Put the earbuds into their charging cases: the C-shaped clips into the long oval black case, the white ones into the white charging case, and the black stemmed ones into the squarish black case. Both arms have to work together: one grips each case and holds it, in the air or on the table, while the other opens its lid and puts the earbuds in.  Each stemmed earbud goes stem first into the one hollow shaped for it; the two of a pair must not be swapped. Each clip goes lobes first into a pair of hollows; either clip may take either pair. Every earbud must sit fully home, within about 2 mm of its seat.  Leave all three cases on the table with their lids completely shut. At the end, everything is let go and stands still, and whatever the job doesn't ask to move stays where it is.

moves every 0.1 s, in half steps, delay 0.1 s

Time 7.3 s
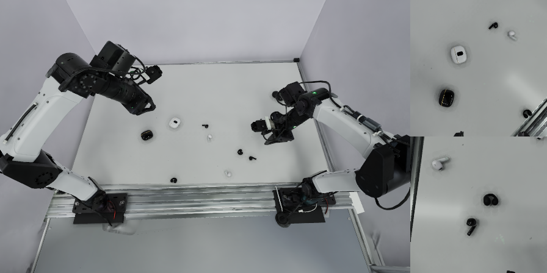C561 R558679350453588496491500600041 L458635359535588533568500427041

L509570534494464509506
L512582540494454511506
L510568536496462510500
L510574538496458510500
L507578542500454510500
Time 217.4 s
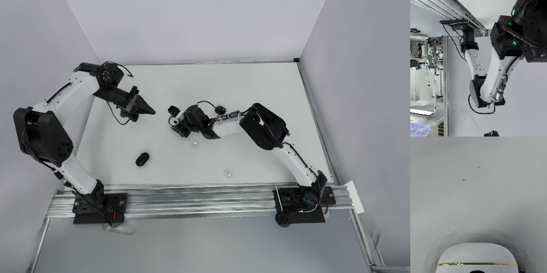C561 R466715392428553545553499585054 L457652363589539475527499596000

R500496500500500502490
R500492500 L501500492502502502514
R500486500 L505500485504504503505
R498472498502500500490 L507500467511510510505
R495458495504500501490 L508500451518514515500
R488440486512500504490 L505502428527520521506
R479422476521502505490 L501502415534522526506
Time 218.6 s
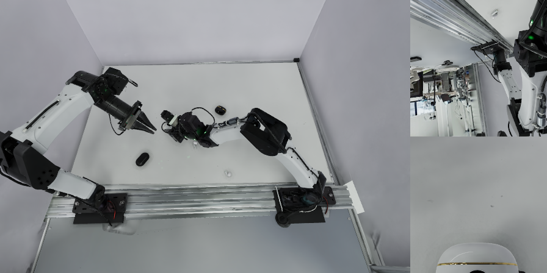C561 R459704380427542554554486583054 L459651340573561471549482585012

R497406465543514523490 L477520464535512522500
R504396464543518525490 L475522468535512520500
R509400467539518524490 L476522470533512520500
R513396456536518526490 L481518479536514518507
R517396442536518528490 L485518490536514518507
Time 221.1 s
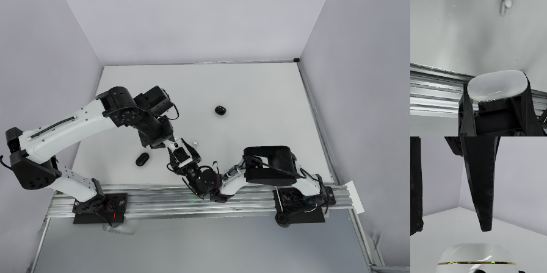C561 R475670342449483584586484549054 L471659337529596506588471537035

R505492497 L518496529518502499500
R502496498 L516496527516500499500
L512496524514500498500
R498504500 L511496522514500498500
R498504500 L509494522512500498500
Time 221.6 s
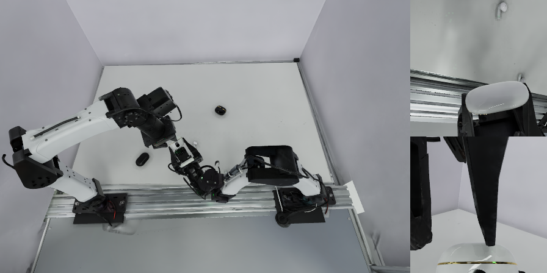C561 R476669342449482584586484549054 L473660338529595508588470536035

R498504500 L509494522512500500500
L507496519512500500500
L507496517510500500500
L506494513509500497500
L505494509
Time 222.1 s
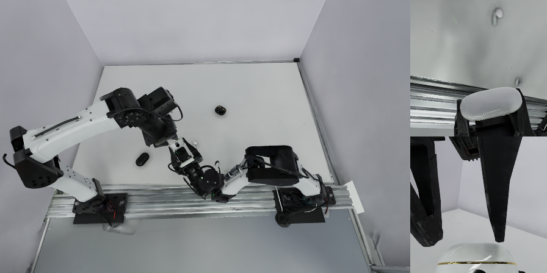C561 R476669342449482584586484549054 L473660340529595513588469535035

L503496505
hold
hold
hold
hold
L503504494500500502465
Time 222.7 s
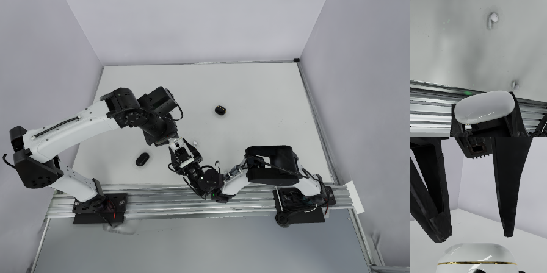C561 R476669342449482584586484549054 L474659340529595514588468534035

L509510491502502502465
L510516489502500502481
L509522493
L502526502
L494532509499494504500
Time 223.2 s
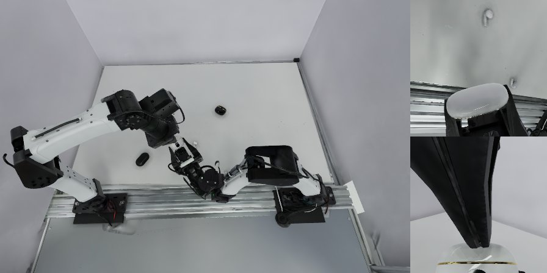C561 R476669342449482584586484549054 L476659339531594515589466531000

L490534511497494506500
L488534510497496506500
L488530510497496506500
L486532512497496506500
L484528512497496506500
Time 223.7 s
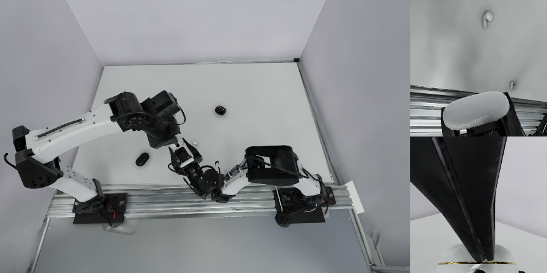C561 R476669342449483584586484549054 L476661340531594516588466532000

L484526512497498506500
L484522514497498506500
L484522514495498503500
L482522513495498505500
L482524513495498505500
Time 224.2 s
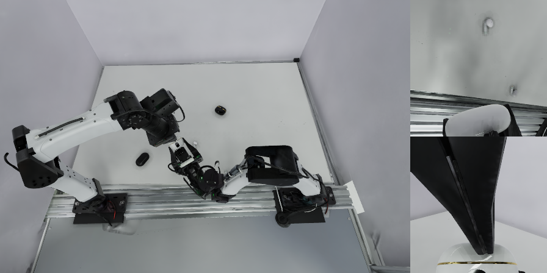C561 R476669342449483584586484549054 L475662343530594517588466532000

L482526511495500505500
L482528513493500505500
L482534511493500505500
L484536512493500505500
L487540506493502503500
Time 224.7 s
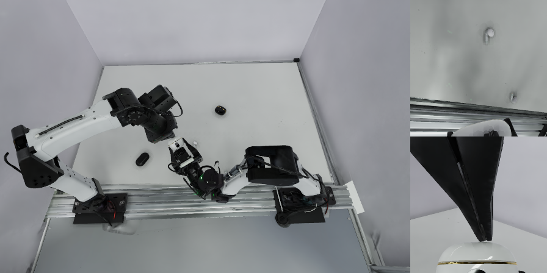C561 R476669342449483584586483549054 L473663347529594518588466533000

L489538506493502503500
L486530510491502503500
L484520512494500501500
L479502515494500501500
L477488515494500501500
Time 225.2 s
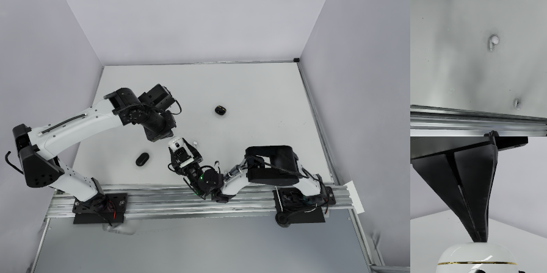C561 R476669342449483584586483549054 L471665350529594518588467533000

L482488509492502501500
L486492502492502501500
L489506492491502503500
L490512488489502504500
L492512489491500505500
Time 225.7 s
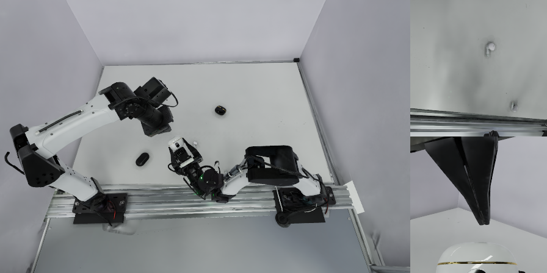C561 R476669342449483584586483549054 L470663352530594519588465532000

L492512489491500505500
L493510493491500503500
L495506495
L496502497
hold
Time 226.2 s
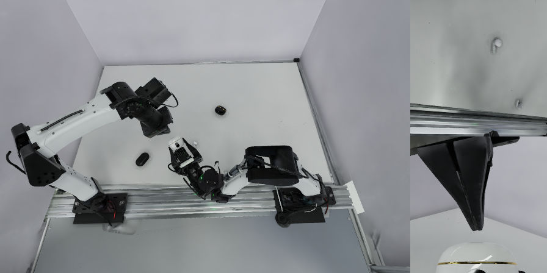C561 R476669342449483584586484549054 L469664351528595515589468533000

hold
hold
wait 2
L505496495502500500514
L508492489502502500507
L512482474502500500517
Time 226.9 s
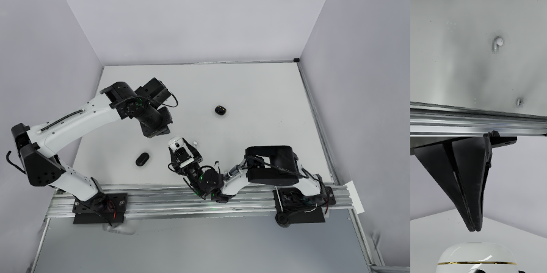C561 R476669342449483584586484549054 L468664351528595515589469533011

L518472462500500498508
L519472456500498498522
L514476466500496498514
L506482475502494500509
L503484480502492500500
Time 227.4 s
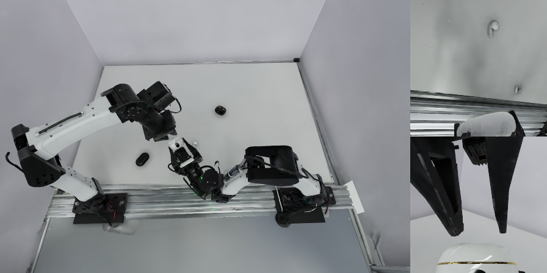C561 R476669342449483584586484549054 L472661344529595512590468531031

L503484484504492501500
L500486488504492501500
L500488490504494501505
L502488490504494499505
L502488490504494499500
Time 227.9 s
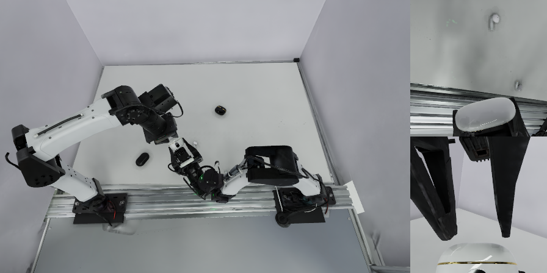C561 R476669342449483584586484549054 L473660342529595512590469532036

L501488494504494499500
L498488498504494499500
L498488500506494499500
L498488502506494499500
L498488502506496499500
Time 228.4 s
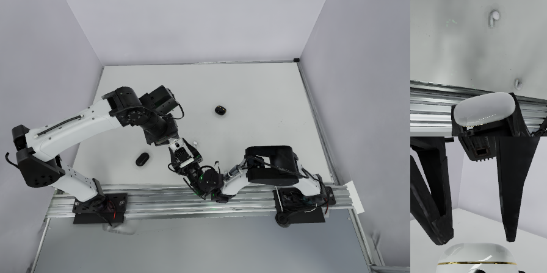C561 R476669342449483584586484549054 L474660341528595512589469532036

L498488502504496499500
L496490501
L496492499
L498494498
hold
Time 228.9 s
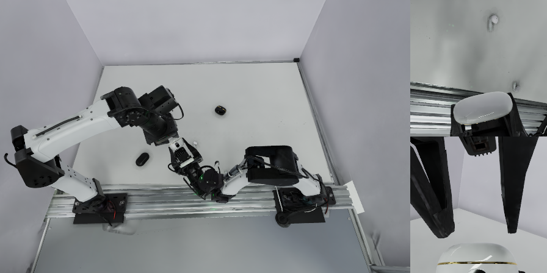C561 R476669342449483584586484549054 L474659341529595515589468534036

hold
hold
hold
L505510495500500500464
L510518489500500500464
L512524490500500500480
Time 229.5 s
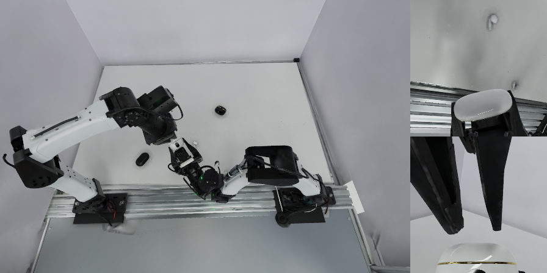C561 R476669342449483584586484549054 L474659340529595515589468533000

L511530494
L505530505
L502526511
L499524516
L497526516
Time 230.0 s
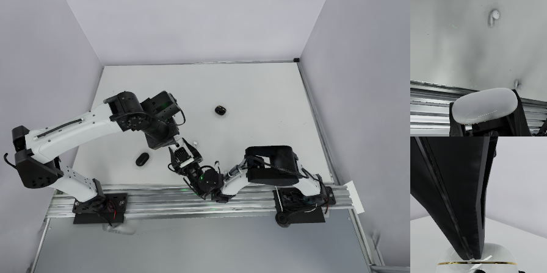C561 R476669342449483584586484549054 L475662339528595514589468533000

L497526518
L495526519
L495518517
L495518515
L495518515
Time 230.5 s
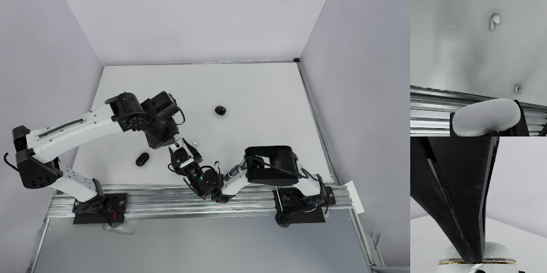C561 R476669342449483584586484549054 L474663341529595515588468534000

L495518515
L494520515
L494520515
L494522515
L493524517
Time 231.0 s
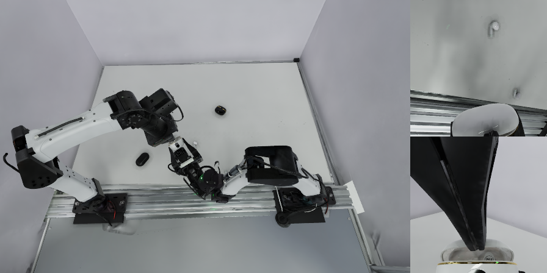C561 R476669342449483584586484549054 L473663344529594517588467534000

L493528517
L493530517
L494534515496504499500
L496534514496506499500
L495528517496506499500
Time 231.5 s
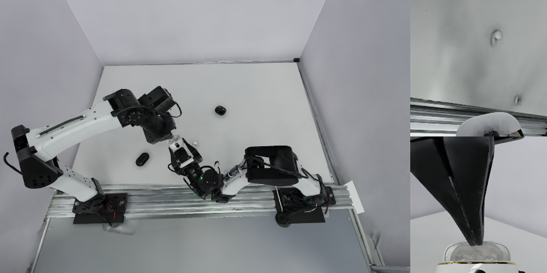C561 R476669342449483584586484549054 L471666347528595517588468535000

L493518519496506497500
L488500522498506498500
L486486522498506500500
L492488515496506499500
L497490508496506499500
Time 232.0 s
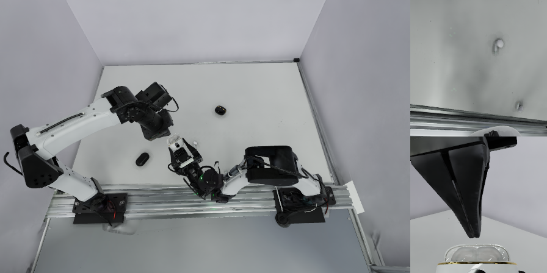C561 R476669342449483584586484549054 L469664351528594518588467535000

L498506500494506501500
L498514498493506503500
L500512498494504501500
L502512500494504501500
L502512500
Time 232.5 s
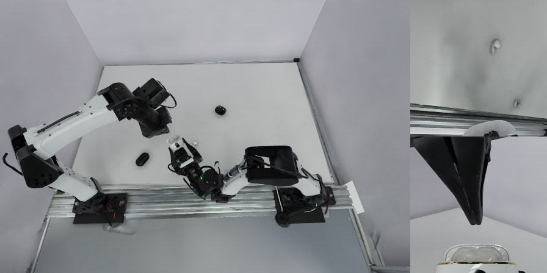C561 R476669342449483584586484549054 L468663351529594517588467534000

L502510500
L502506500
hold
hold
hold
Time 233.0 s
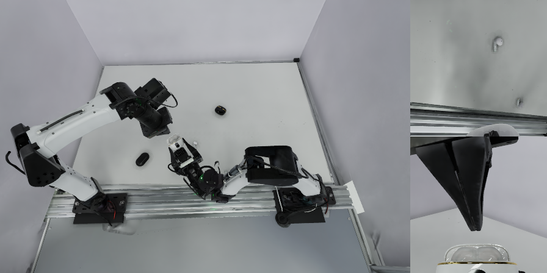C561 R476669342449483584586484549054 L468664351529595515589468533000

R505498505497498504490 L500500512500498500514
R511498508495498505490 L500502522500496502506
R520498511490494513490 L500504549497490504507
R531498511485490518490 L501506571495488503500
R537500512483488520490 L499514585493486505509
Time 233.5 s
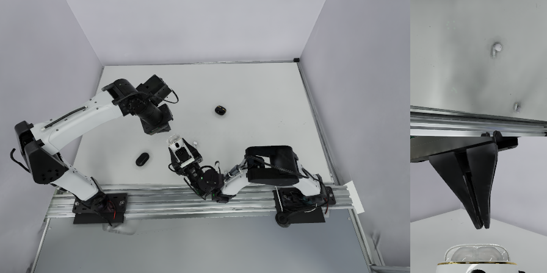C561 R477669341447483583585489552054 L469665357527595515588469537006

R538500514483488520490 L498522587489486506507
R532504515483490516490 L497524570489490506500
R528510515486492512490 L511536556487496508506
R522510514489494508490 L519550544484502510506
R518512513491496505490 L522544528487504508500
